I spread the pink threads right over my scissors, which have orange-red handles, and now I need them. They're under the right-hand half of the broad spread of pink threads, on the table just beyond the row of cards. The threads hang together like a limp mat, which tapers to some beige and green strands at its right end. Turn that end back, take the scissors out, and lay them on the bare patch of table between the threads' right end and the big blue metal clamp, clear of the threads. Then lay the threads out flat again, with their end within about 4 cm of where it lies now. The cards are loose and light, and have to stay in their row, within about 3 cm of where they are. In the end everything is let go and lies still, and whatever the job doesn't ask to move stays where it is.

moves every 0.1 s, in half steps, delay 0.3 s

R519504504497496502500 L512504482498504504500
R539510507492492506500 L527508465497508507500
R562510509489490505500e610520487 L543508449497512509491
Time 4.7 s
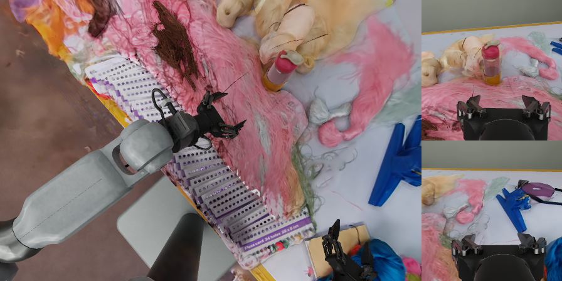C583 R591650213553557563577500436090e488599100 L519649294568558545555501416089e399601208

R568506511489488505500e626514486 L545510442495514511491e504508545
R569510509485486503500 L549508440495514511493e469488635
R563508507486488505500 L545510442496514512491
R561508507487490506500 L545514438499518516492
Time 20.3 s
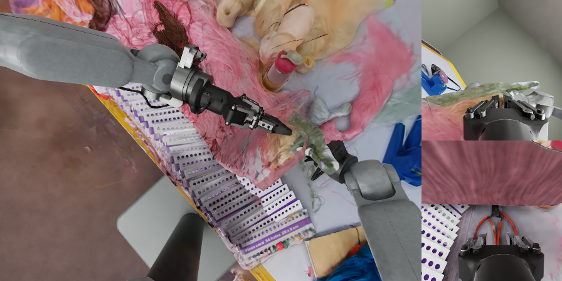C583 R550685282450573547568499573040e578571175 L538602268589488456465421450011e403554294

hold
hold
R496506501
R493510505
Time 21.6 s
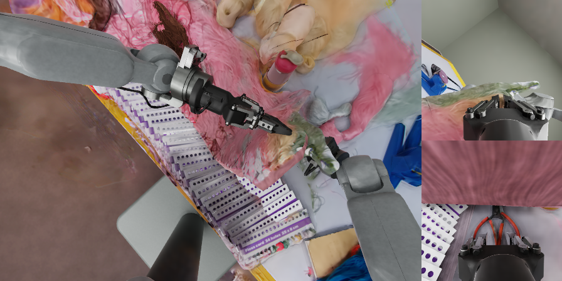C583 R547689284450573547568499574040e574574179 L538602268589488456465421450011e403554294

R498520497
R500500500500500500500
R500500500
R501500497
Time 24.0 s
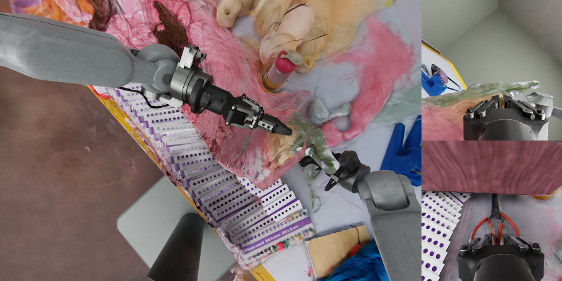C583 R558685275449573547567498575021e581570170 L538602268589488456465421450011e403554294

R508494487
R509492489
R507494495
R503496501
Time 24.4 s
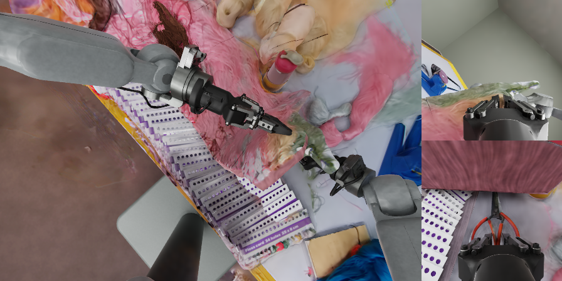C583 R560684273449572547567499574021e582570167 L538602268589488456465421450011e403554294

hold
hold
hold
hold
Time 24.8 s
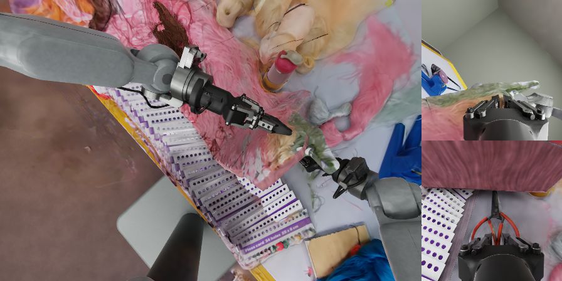C583 R561683272449572547567499574021e584569164 L538602268589488456465421450011e403554294

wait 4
R516496484500512500490
R530492470500522500490
R546492447498530501490
R553492439498536501490
R536496453498524501490
R533496453498524501490
R543490453500532500490
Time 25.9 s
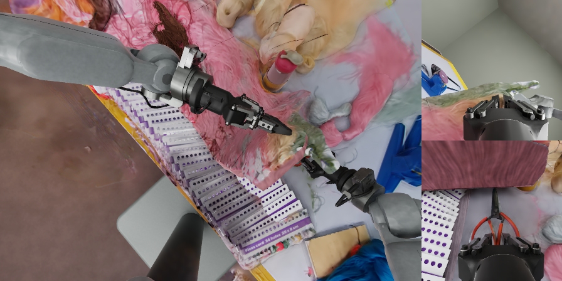C583 R567681268458572555578498562021e587568155 L538602268589488456465421450011e403554294

R533496456498522501490
R535500452498524501490e496502435
R546496454501532502490e492504425
R531500457499522503490
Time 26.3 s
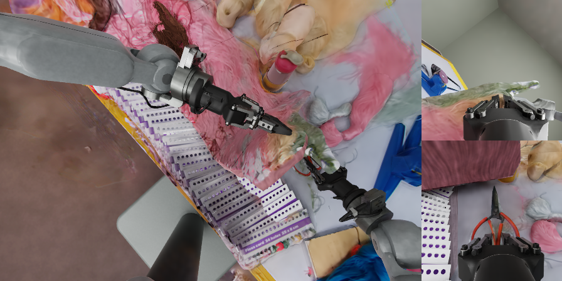C583 R575679260469572562589498546021e589566141 L538602268589488456465421450011e403554294

R535504456498524501490
R542498462500534500490
R547504448498538501490
R546506447497538502490
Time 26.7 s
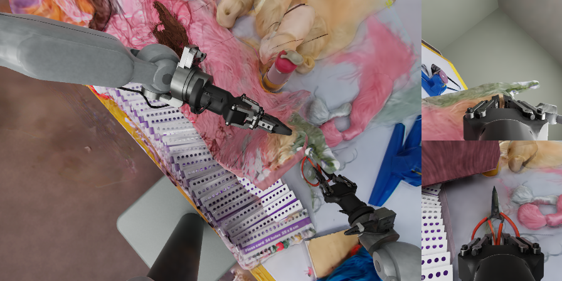C583 R584678253482571568596499527021e588566129 L538602268589488456465421450011e403554294

R549506452498538501490
R548506453498538501490
R548508453498538501490
R548508453498538501490e480512463
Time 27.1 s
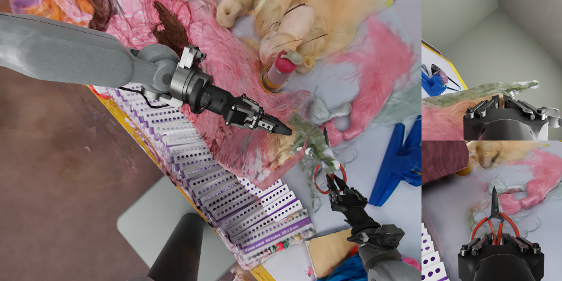C583 R594678246499572570600499503021e587565121 L538602268589488456465421450011e403554294

R546510454498538501490e479516469
R539514458499536503490
R518510473498520501490
R508518487500508500490
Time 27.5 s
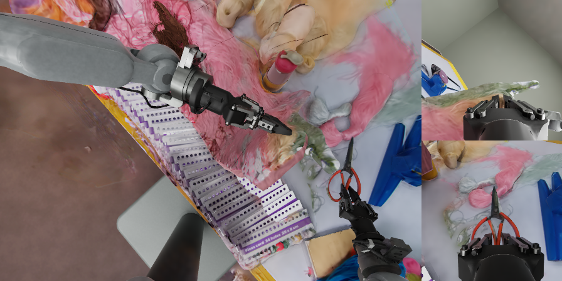C583 R607679237520572567596499472021e584567114 L538602268589488456465421450011e403554294

R507524493500506500490
R508532490500506500490
R504520495
R501518497
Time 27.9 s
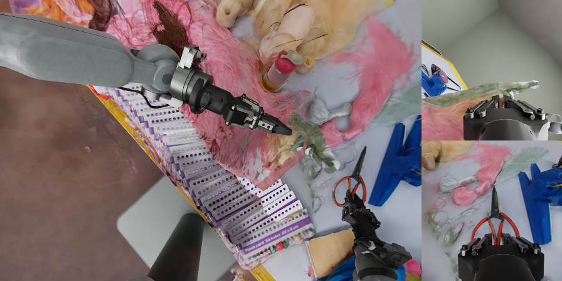C583 R611683233527572563592499462021e582569113 L538602268589488456465421450011e403554294

R499516498
R497518499
R496518498
R496518498
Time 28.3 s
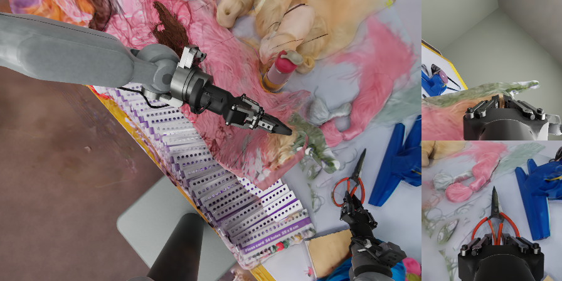C583 R612686233528572563592499460021e581571114 L538602268589488456465421450011e403554294

R496518498
R496512498
R497506499
R497504499
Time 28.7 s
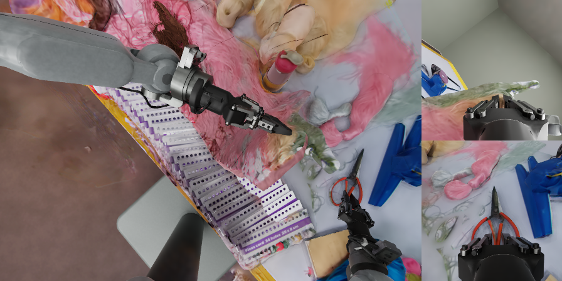C583 R612689233528572563592499460021e581572115 L538602268589488456465421450011e403554294

hold
R497502499
R496502498
hold
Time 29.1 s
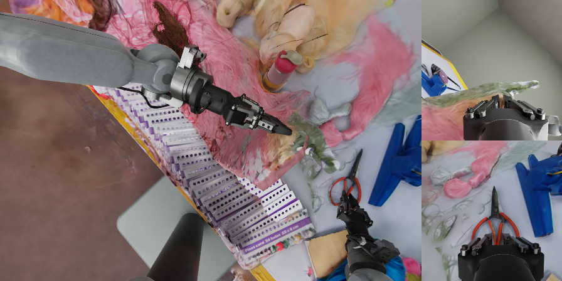C583 R611690233528572563592499460021e580573115 L538602268589488456465421450011e403554294

hold
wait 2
R500498500500500500518 L513510487503500505490
R500498500500500500518 L525520473510500510490
R500500500500500500516 L534526455515502511490
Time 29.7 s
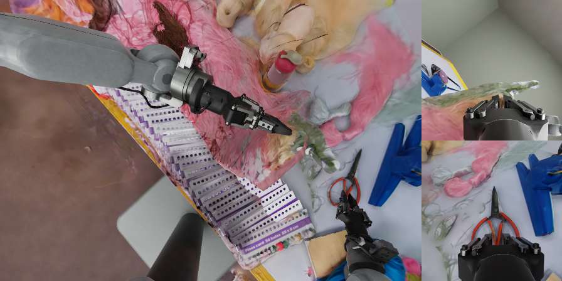C583 R611690232528572563592499460021e580573115 L538602268589488456465421450011e403554294

R502500499500500500505 L540530448517502515490
L538526452515502514490
R501486497 L536526453516502513490
R501474497 L538536452517502515490
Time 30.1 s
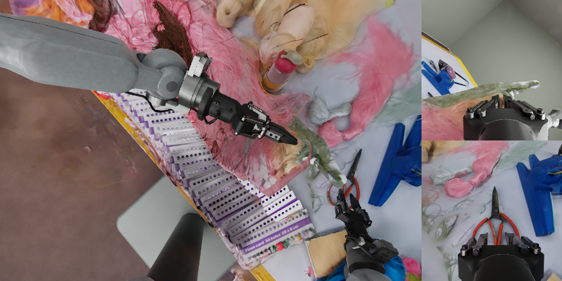C583 R611690233528572564592500461038e581573115 L544609262590502456473424441011e405554294

R501468497 L537536448515502514490
R504456492 L537538451517502515490e528528498
R505444487 L536544453517502515490e532532497
R509438484 L537540455516500513490
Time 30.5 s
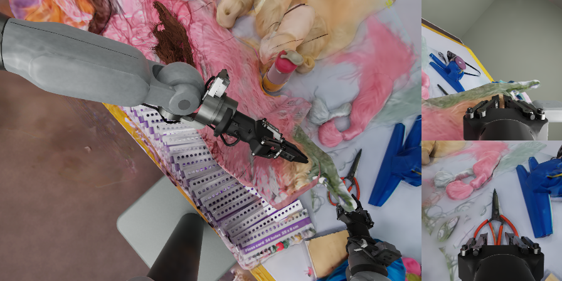C583 R611686232528572564592500461038e581570113 L552616253589517457481429433011e410557295

R520442472 L534544457517500515490
R531446460 L531546457516502516490
R541448450 L531548460516502516490
R529468468e495476467 L519528475510502508490
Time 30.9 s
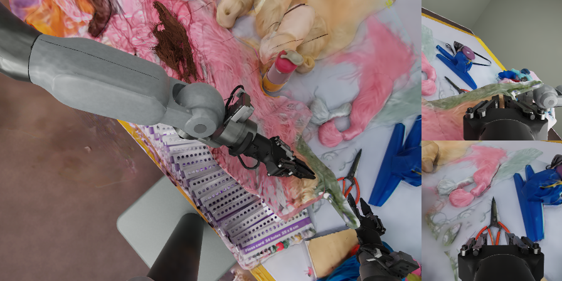C583 R612675230527572564592500461038e582564107 L559626245586533460489437423011e417563295

R527468469e493478468 L519530478511502509490
R524464461 L526548475517500515490
R537458451 L529552465517500515490e553540485
R532466459 L526556467519500516490e552540481
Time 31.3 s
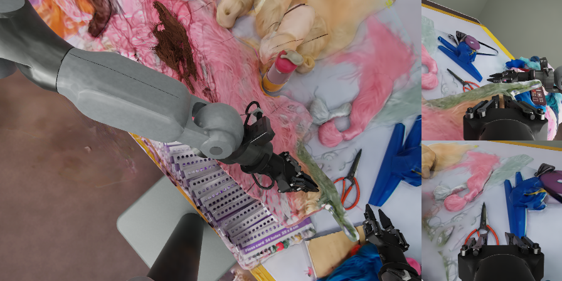C583 R618667223527572564592500461038e582557100 L563634240582544463493444418011e426568295

R525472469 L526560470520500518490
R517480476 L524550474517500515491
R510488486 L521554478517500515491
R504496495 L523562477519500516491
